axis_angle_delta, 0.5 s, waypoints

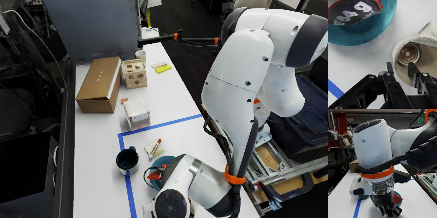R 448 238 117, -13 -16 -98, -71 70 -2, 30. Camera 529 366 871, -18 -62 -76, -96 28 0

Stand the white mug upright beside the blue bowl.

position: 0.4 0.7 7.3; rotation: 0.21 0.95 -0.21 1.7; gripper: 3.0
